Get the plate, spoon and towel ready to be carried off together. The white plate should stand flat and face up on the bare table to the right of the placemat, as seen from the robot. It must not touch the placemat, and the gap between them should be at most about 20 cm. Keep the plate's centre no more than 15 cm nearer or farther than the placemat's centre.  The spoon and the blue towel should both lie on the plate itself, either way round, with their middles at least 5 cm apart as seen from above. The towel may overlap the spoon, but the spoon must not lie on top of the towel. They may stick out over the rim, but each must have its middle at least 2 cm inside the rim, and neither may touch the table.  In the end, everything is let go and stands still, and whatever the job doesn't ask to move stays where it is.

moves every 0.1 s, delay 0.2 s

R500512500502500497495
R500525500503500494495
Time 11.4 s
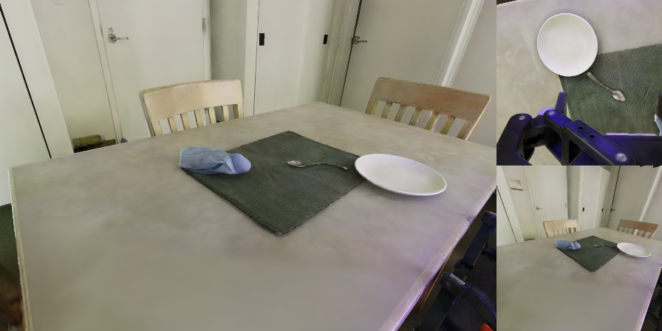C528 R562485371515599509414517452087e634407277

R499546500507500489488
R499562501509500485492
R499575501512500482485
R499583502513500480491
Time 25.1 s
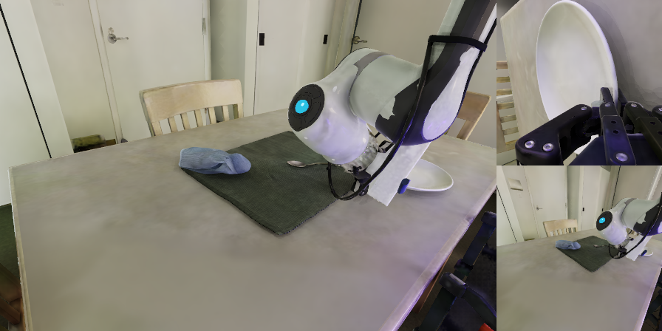C528 R582579382571558541450582471007e583432337

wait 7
R499494500
R500488500
R500483500
R501478499
R502474499
R505471498
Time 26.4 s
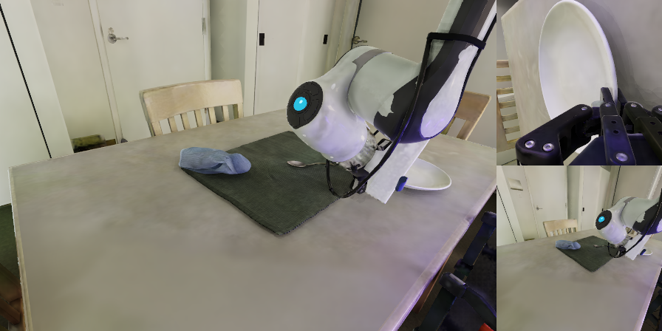C528 R581578383570558541450582472007e584431336

R507468496
R510467494
R512472493
R513476493499501497493
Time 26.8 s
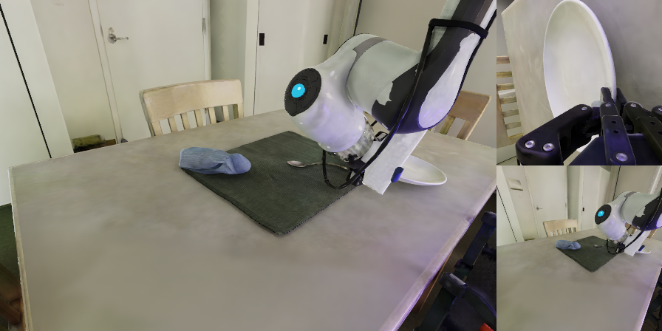C528 R579574384569559542448581471006e585429335

R513481493499501497493
R513484493499501497493
R512485494499501497493
R512485494499501497493
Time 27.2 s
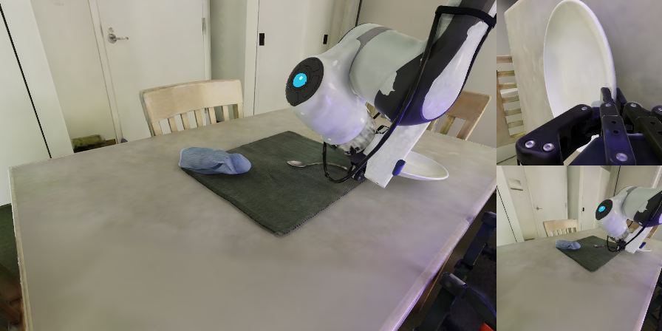C528 R579571384569559542448581471006e587427333

R510485495
R507488497
R504493499
R501497500
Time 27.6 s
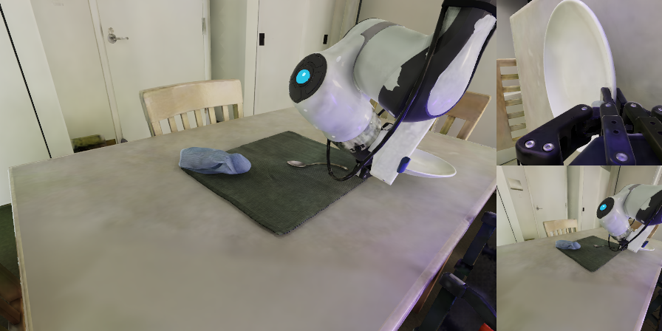C528 R582569383570558541450581471006e588425332

hold
R499502500
R498503500
R498503500
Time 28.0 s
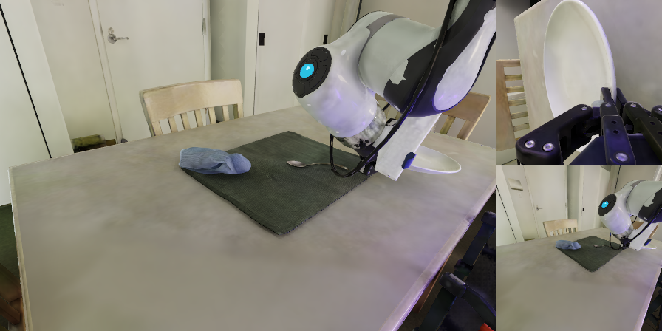C528 R582567382571558541450582471006e589424330

R498503500
R498503500
R498503500
R499503501
R499503501
R499502501
R499502502
R498501502
R499500502
hold
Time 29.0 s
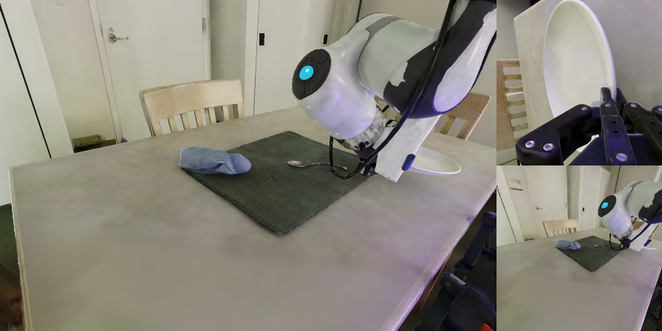C528 R582567382571558541450582470006e589424331

hold
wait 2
R501500513
R502500526
R502500543
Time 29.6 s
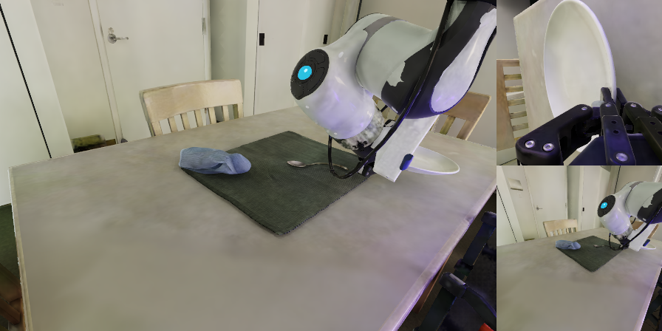C528 R582567383571558541450582471006e589424331

R502500555500499499493
R502502562
R502503564
R502505564500498499493
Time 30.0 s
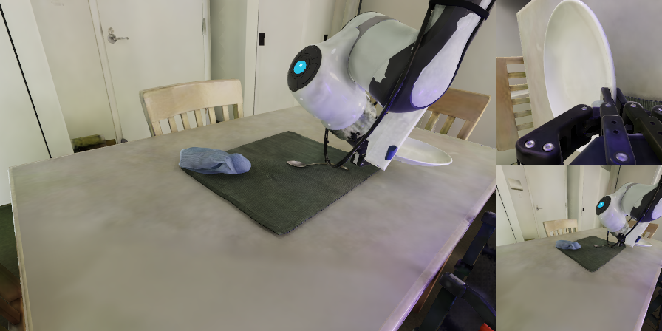C528 R583566393572557540450582473006e589426333

R501505564
R500506565499497499493
R500506565499497499493
R499506566499497500493
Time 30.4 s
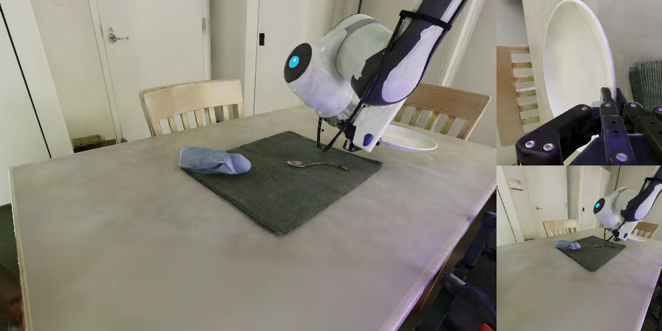C528 R585565410573556540451583474006e589430339

R500506566500497500493
R499508565500496500493
R499510564500496500493
R498521552499496500493
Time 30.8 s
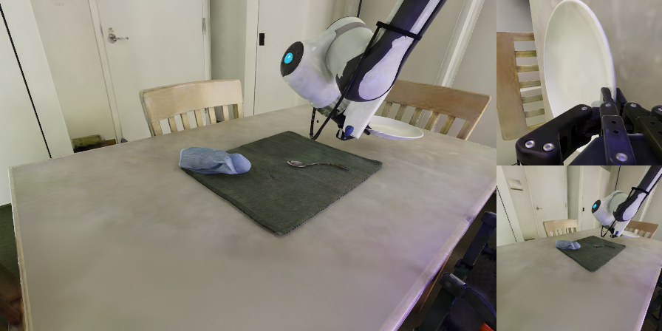C528 R586565428574555539451584475006e589436345

R498530540499496500493
R497535526499496500493
R497535517499496500493
R497530513499496501493
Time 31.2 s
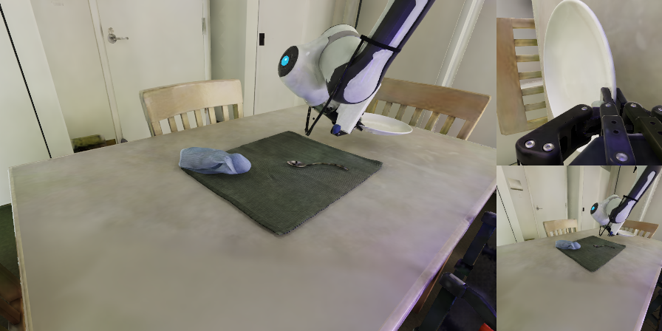C528 R586568440574554539452584475006e588443351

R497523512500496501493
R498515512501496501493
R498509511501496501493
R498505510501496502493
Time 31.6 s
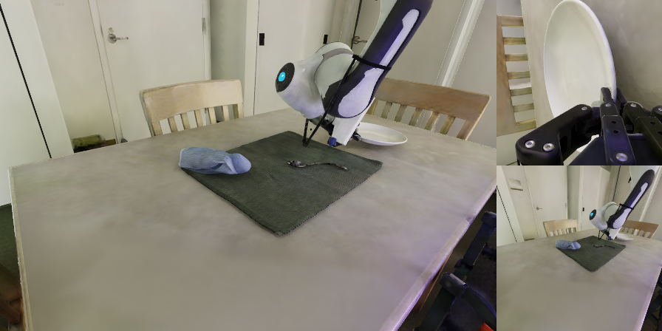C528 R586576441575554539453584473006e586449354

R499503509501496502493
R499503509501496502493
R500503508501497501493
R500503506
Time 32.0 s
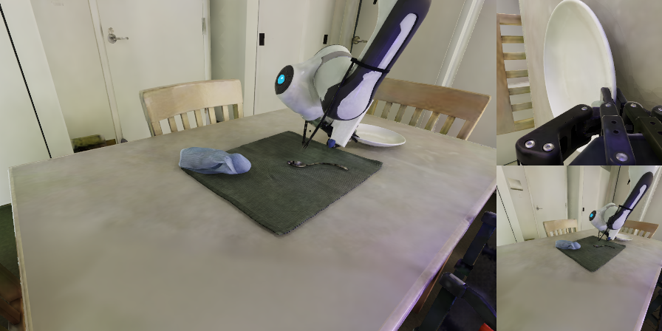C528 R586577442574554539453584473006e586451355

R501503503
R500503501
hold
hold
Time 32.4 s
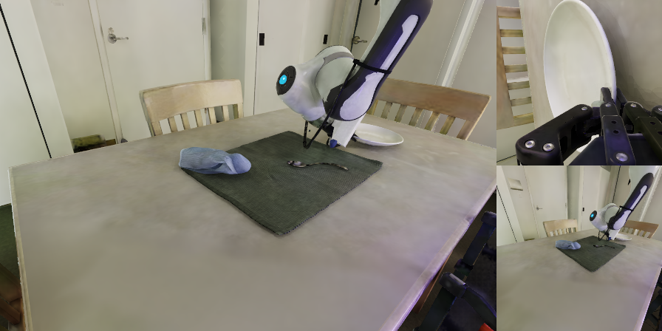C528 R586578444573554541453584472006e586451355

hold
hold
R500501499500500501516
R500501499500500501516
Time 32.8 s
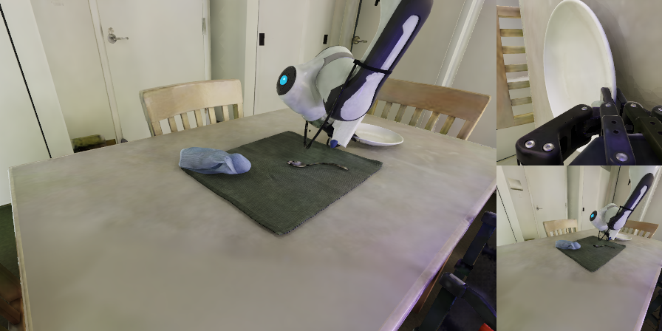C528 R586578444573554541453584473006e586451355

R500501499500500501516
R500501499500500501506
R490498493
R481495487
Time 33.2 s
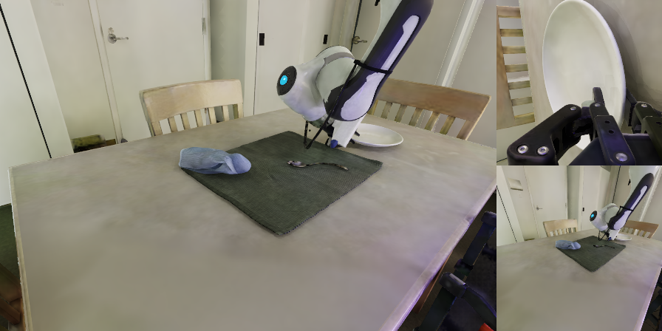C528 R586578444573554542453584473023e586451355

R471486482498497502500
R466477478497495504500
R471459477492488510500
R479444477486481515500
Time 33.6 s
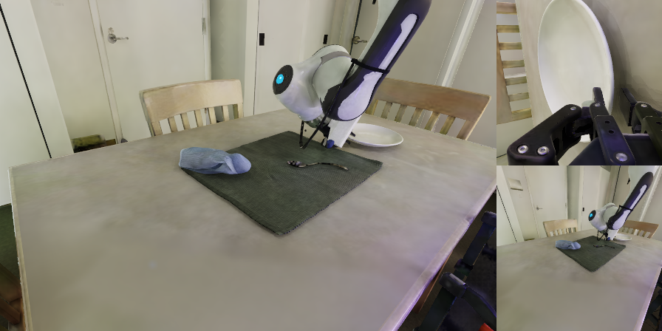C528 R580577443571556543452583472022e586449354

R484440471481475518500
R488441465478472519500
R484455452476470518507
R479469440475470516507
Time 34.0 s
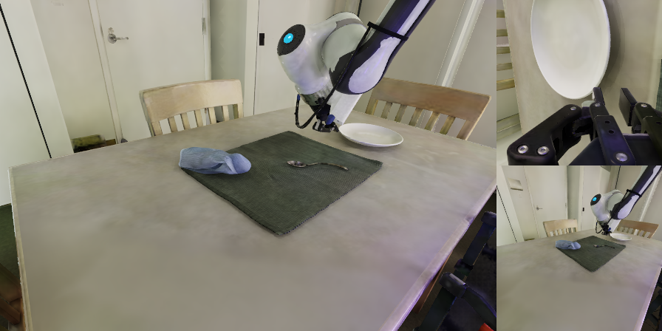C528 R569565441552570549446571455022e592436348

R472486432473470514512
R467496430473470513507
R465507433472469511511
R466513438472469509505
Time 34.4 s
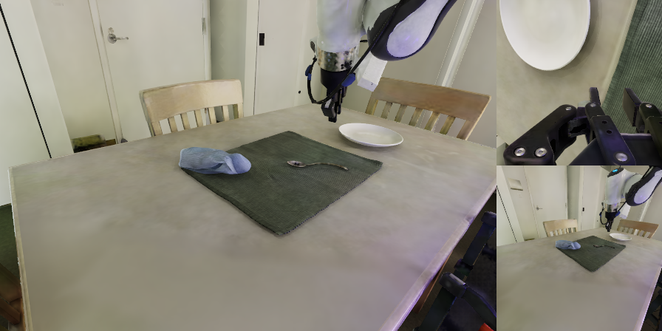C528 R560557428523588541454547425032e605422339

R470522446473470507509
R472529453473471506505
R477531464477476505507
R481531472480481504500
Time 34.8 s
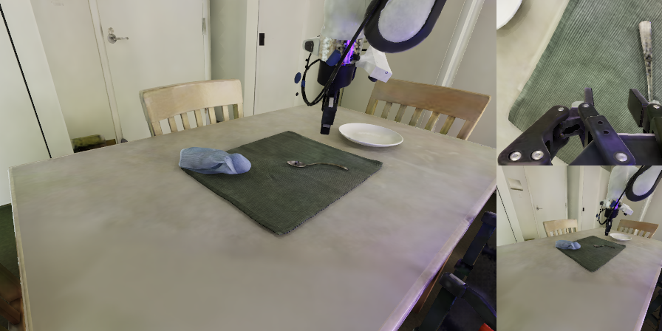C528 R550561411506598519477520405043e609421338

R487521484487488502500
R490512492491493501500
R493504496495496501500
R495500497496497500500
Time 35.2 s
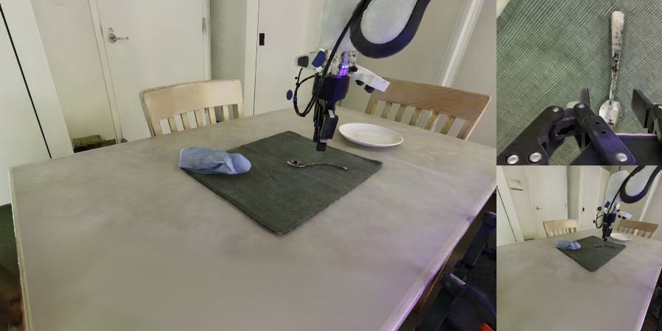C528 R545569403500600504493504400047e611425344

R496499497496498500500
R497499497496499500500
R497500498
hold
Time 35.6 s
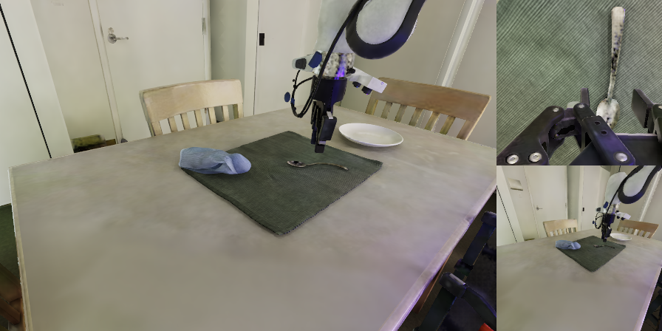C528 R544569403500600501496501400047e611426346

hold
hold
hold
hold
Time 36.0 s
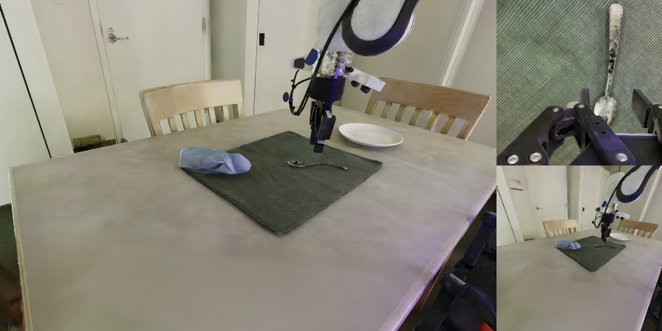C528 R544569402500600499496499400047e611426346

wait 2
R506506497
R512512493
R513521492
R513527493
R509527497
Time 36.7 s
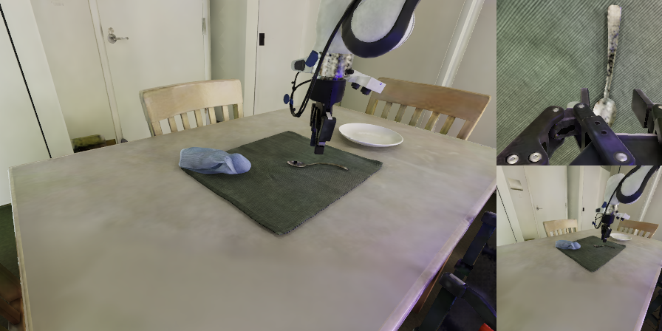C528 R545571402500600498496498400047e612427347

R505525499503500500500
R502521500504500500500
R500517501504501500500
R499511502504501500500
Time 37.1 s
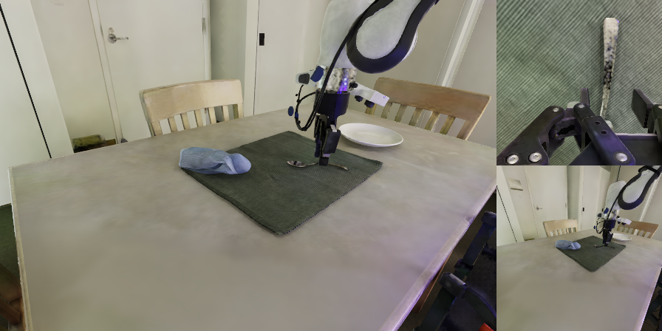C528 R547578400500600496496496400047e612430350

R499506503504501500500
R499503504504501500500
R499502505504501500500
R499502505504501500500
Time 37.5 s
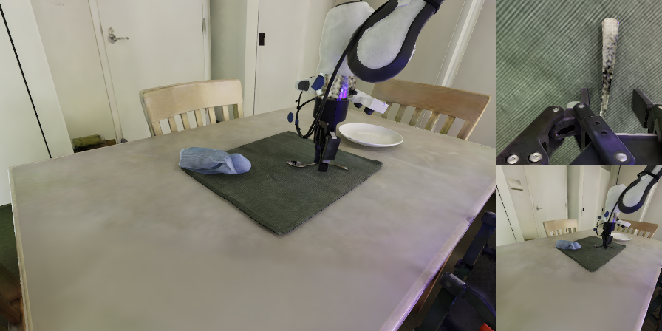C528 R547581399500600496497496400047e611431351

R499502505504501500500
R500502503503501500460
R500502501502501500460
R500501500501501500460
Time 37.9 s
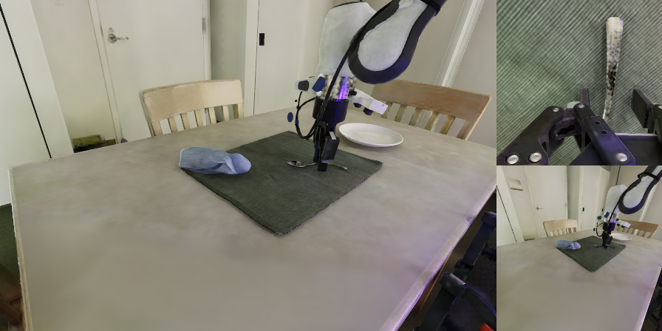C528 R547581400500600498496498400046e610431351

R501501499500501500466
R501500499500500500475
R501500499500500500486
R501500499500500500493
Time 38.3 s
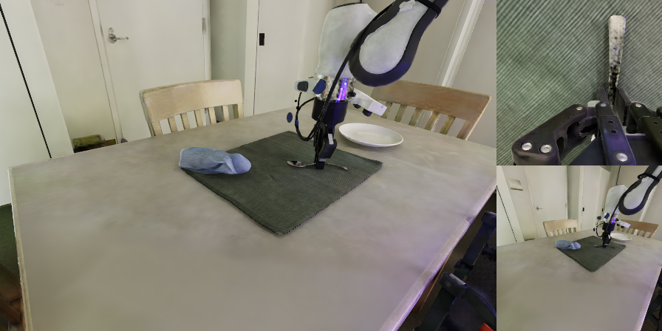C528 R547581401500600500495500400010e609431351

R501500498500500500493
R501500498500500500493
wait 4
R501487498
R501475498
R501458499
R502443499
R504443498
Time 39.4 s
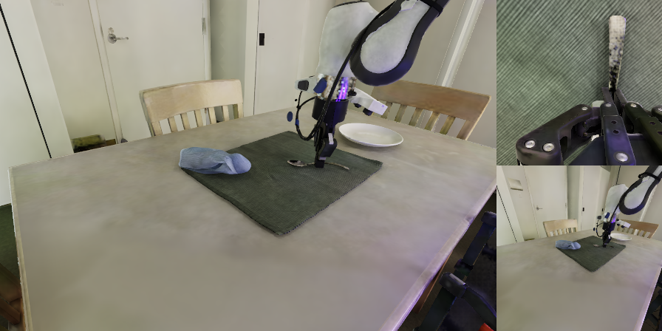C528 R547580401500600500495500400006e610430350

R507449497
R507465495498498498493
R506479494498498499493
R505488495497498499493
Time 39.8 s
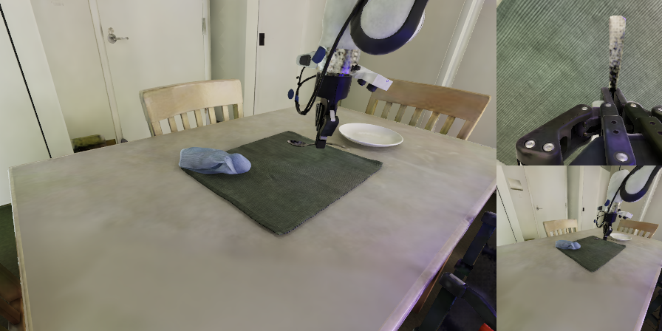C528 R546566402499600502494502400006e612424343

R504492495497498500493
R503493496497498500493
R502492497497498500493
R501492498
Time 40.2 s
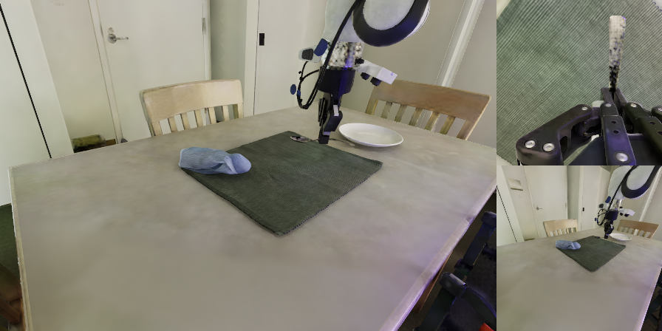C528 R547564401500600502494502400006e613422341

R500493500
R500496500
R499498501
hold
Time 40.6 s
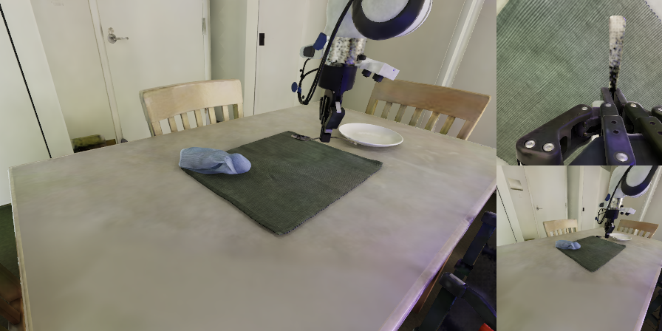C528 R547563400500600499495499400006e614421340

hold
hold
hold
hold
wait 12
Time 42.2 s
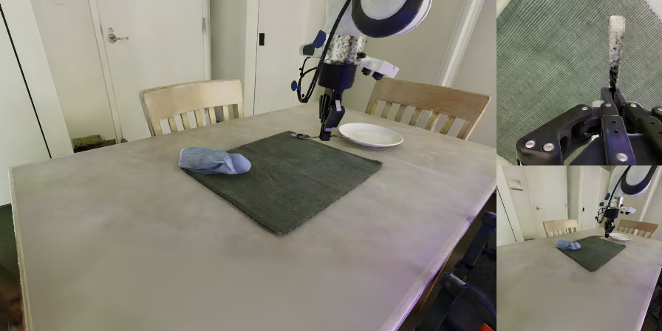C528 R547562400500600499496499400006e614421340

hold
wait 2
R510499509501504500493
R519499518500507500493
R533498533500513500493
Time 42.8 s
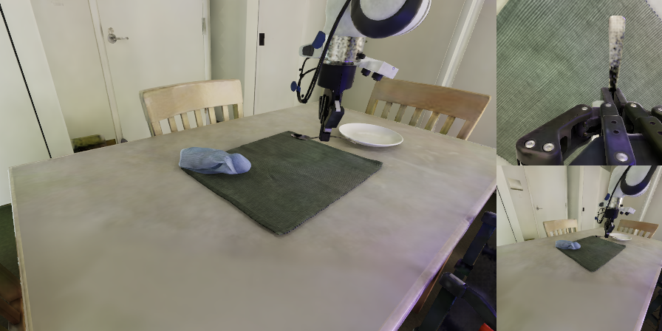C528 R547562400500600499495499400006e614421340

R543497544500517500493
R552496554500521500493
R555497558500523500493
R556498560500525500493
